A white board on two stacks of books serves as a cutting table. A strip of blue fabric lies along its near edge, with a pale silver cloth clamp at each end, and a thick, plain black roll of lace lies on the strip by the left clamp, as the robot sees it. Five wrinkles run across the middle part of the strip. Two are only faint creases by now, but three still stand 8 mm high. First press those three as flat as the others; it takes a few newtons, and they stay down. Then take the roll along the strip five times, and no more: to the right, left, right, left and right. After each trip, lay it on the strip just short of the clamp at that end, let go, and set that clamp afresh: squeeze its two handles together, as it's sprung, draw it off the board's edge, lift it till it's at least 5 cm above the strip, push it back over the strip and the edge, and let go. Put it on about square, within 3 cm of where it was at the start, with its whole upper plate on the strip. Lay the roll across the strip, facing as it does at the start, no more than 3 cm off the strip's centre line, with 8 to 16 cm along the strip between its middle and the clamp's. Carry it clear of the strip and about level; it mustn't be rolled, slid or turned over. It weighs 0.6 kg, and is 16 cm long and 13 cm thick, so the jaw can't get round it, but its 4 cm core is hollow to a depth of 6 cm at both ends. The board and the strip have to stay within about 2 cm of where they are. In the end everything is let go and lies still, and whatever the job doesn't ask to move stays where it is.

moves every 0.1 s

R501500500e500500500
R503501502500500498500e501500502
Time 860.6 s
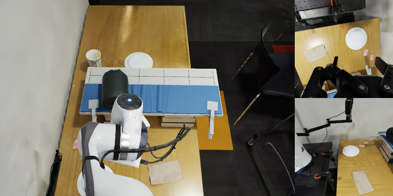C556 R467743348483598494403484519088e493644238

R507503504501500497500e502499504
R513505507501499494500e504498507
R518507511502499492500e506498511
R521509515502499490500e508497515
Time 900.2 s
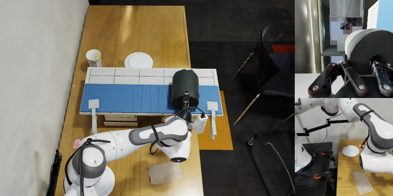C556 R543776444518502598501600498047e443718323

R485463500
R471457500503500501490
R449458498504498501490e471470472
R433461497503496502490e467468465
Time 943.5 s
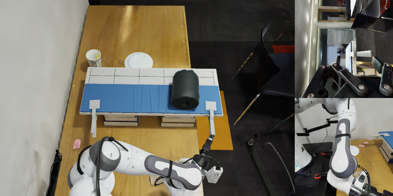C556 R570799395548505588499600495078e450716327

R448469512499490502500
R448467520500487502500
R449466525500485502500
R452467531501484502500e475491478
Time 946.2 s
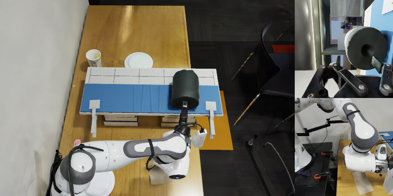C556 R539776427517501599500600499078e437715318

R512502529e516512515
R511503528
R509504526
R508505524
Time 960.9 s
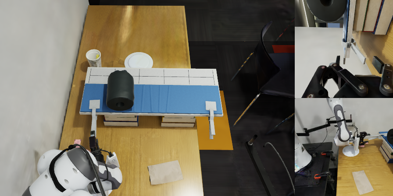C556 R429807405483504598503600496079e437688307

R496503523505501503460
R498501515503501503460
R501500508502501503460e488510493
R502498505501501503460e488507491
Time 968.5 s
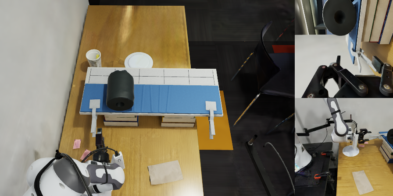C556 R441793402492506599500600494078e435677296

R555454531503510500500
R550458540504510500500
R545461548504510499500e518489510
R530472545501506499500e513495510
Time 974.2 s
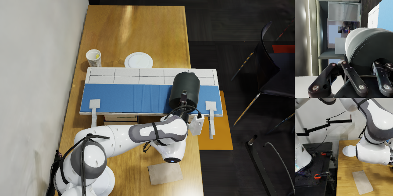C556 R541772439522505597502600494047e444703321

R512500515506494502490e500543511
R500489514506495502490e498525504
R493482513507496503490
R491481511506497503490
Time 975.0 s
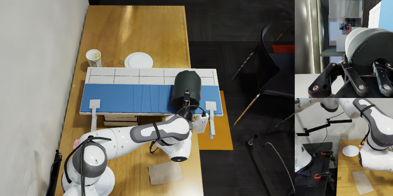C556 R543772443518502598501600498047e444712324

R499490500503499501490
R501495498
R502499497
R501500496
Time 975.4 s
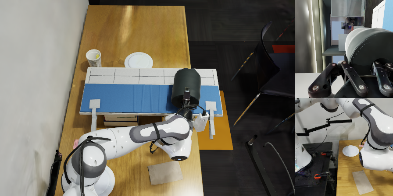C556 R542770443517500599500600500047e444712323

R501501497
R500501497
hold
hold
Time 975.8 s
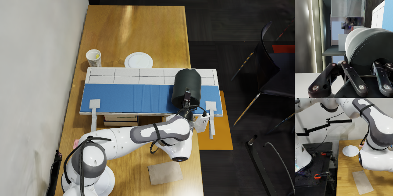C556 R543770443517500598500600500047e444712323

hold
hold
hold
hold
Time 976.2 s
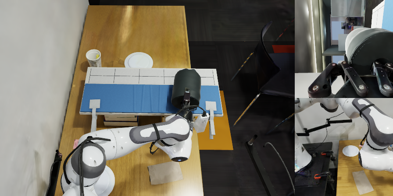C556 R542770443517500599500600500047e444713323

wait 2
R501503502500497500490
R501506503500493500490
R502510504500493500490e504521506
R505515505499495500490
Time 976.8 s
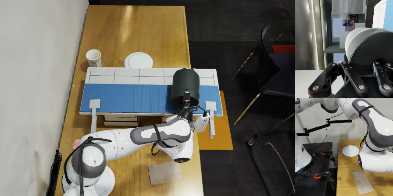C556 R542770443513499599500600501047e444714324

R506519505498497499490
R505520506
R503519507
R504517507
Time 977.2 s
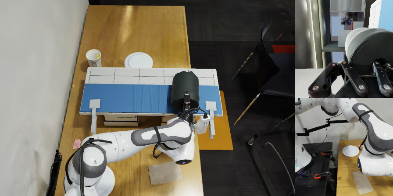C556 R542775442511501599500600499047e444718324

R505512507
R506509507
R506506506500500500532
R505506505500500500532
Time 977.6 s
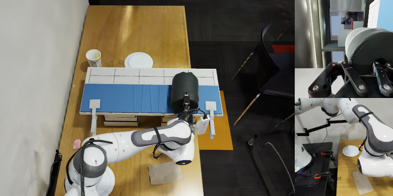C556 R542776442511500599500600500051e444719324

R504507504500500500532
R504510503499500500524
R504513501498500500515
R503517500497501500506
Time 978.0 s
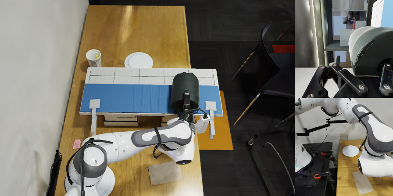C556 R542774443510497599500600503079e444719324

R503517495497501500500
R501517490497501500500
R500517484496501500500
R498518478496500500500
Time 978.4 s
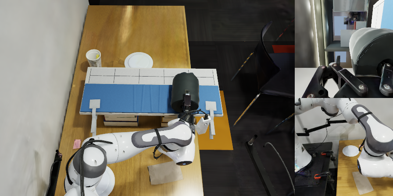C556 R542773441511497599500600503079e444719324

R496518473496500500500
R495518470496500500500
R494518467496501501500
R494517466496501501500
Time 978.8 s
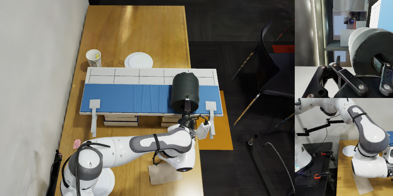C556 R541774434510497599501600503079e441719321

R493517465496501501500
R494516464497501501500
R499518454496503502500
R505521444496506502500
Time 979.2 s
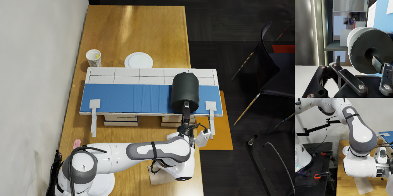C556 R541775424512497599501600503079e437719318

R519529435495512503500
R529535431494517503500
R539541434493520503500
R547544439492522502500
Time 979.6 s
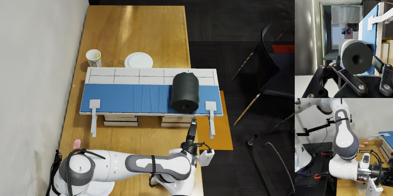C556 R550782405526500597499600500079e435719316

R552549448492523502500
R558553454492524501500
R550550470493518501500
R542546485494512500500e535506528
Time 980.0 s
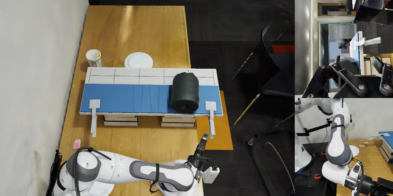C556 R563792392544505590496600497079e438720319

R528535497495507500500e528505522
R518527501496504499500
R510521501496503499500
R505519500495502499500
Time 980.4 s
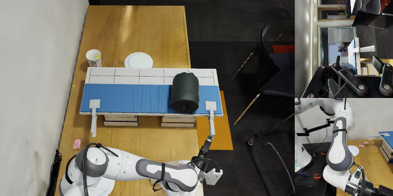C556 R568795392547505588495600497079e443720323

R504518499495502499500
R505518498495502499500
R505516498496502499500
R506512499497501499500
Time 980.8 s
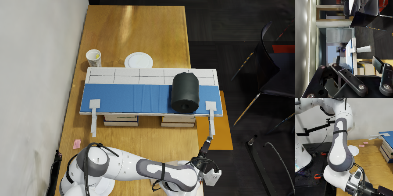C556 R568799391548507588496600494079e443721324

R505507500
R503503500
hold
hold
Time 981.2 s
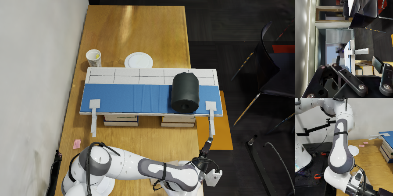C556 R569800391548507587497600493079e444721324

hold
hold
hold
hold
hold
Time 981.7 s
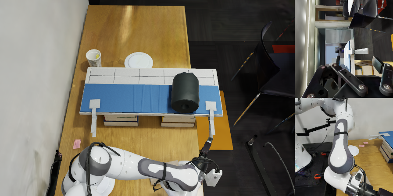C556 R569800391548508587497600493079e445722325

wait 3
R505509508
R512520515502500500500
R517524523503500499500
R522526527504501499500e536516522
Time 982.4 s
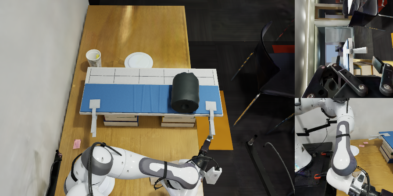C556 R570804396546508588497600493079e447724326

R525518528505502498500e540509522
R526510529506502497500
R523502527507502497500
R520500525506502497500
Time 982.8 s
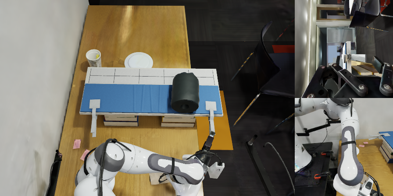C556 R575807404547504588498600496079e455727331

R514500517505501497460e526495512
R510499510503501497460e521493509
R506498504503501498460
R503498501502501499460
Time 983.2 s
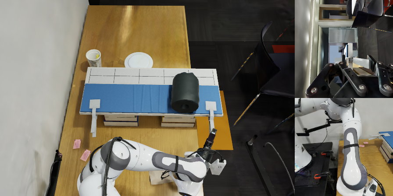C556 R578807407547502588500600498053e459727332

R500497500502501500460
R499497499502501500460
R499496498502501500462
R499495498502501500471
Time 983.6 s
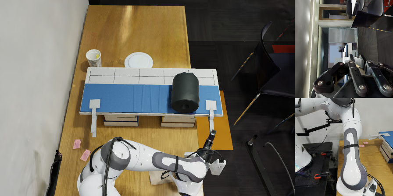C556 R577807407547502588500600498022e459727332

R496491488500501500479e502479501
R494487478498501500479e495474498
R493483461496501500479
R493481448495501500490
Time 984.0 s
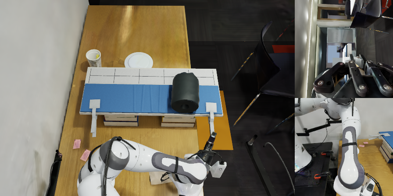C556 R577806402547505588500600494021e457725332

R493482437496501500490
R493483432
R493485437e482493490
R493487444e485497492
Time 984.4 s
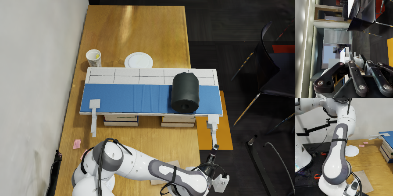C556 R577804384548509587501599489021e452722329

R495472462503500502490
R497456477505500501490
R497438489507500501490
R496426496509500502490
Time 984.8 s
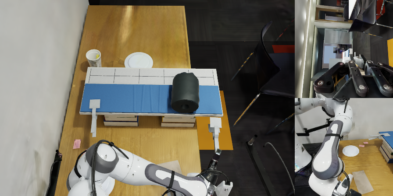C556 R578795377548508587502599490021e448720327

R495423499509500502490
R495425499509501503490
R496440496508502503490
R497454494507503503490
